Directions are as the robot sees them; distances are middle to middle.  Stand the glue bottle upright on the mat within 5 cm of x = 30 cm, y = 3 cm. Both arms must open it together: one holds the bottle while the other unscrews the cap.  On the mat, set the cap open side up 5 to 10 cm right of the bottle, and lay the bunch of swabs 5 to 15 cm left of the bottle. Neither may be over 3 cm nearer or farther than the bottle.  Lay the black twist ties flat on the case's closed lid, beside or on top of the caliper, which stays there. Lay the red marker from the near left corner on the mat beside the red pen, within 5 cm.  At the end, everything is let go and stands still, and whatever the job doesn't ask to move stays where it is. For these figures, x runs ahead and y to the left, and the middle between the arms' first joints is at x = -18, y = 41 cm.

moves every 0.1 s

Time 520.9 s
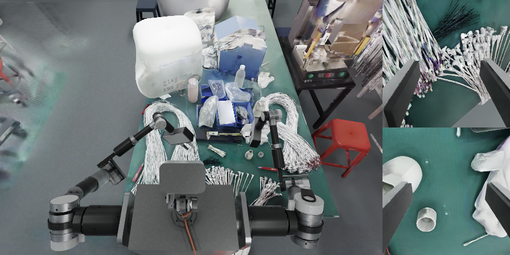C557 R585806422500600508523493597050e609774342 L496791402554583485581444482043e390760362

R435513513501514503500e425510503
R433514506499514503500e423505499
R433513498498512502500e424501495
R435512492497511502500e427497491
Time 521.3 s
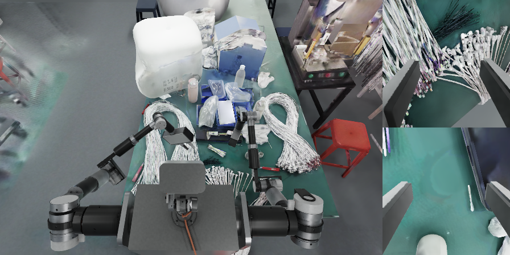C557 R560812425499600507544494590050e578776342 L496791402554583485581444482043e390760362

R438510488496510501500e433493489
R446508485496508500500e443490488
R454506485496506501500e454490488
R466504487497504500500e466491490
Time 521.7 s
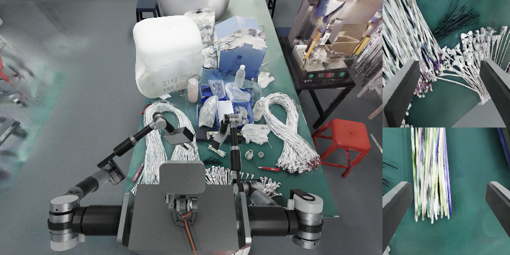C557 R539816419500600501554499584050e556772337 L496791402554583485581444482043e390760362

R480501492e480495493
R491500496e492498497
R498500499
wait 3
L495503499501501501500e499502498
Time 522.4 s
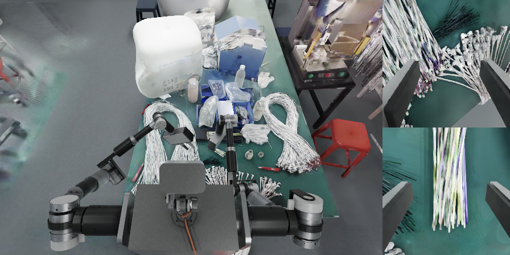C557 R536816418500600500555500584050e551771336 L496791402554583485581444481043e389761362

L480511496503503505500e497510491
L460521493505505509500e493519481
L443528490506506512500e489527472
L428532487506505515500e487531464
